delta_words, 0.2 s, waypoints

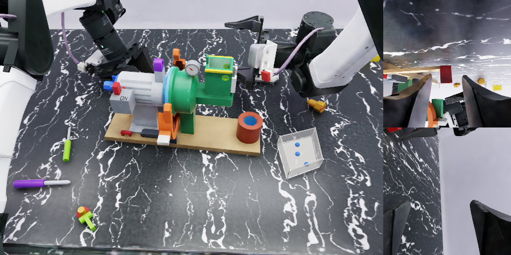R 77 376 594, -98 -1 20, 8 -94 34, 90. L -122 455 570, 39 91 -14, 31 2 95, 45. Camera 483, -1 74 67, 100 2 0

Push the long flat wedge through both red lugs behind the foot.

R up 1 tipaway 0 open 1 L right 1 up 1 tipaway 0 close 10
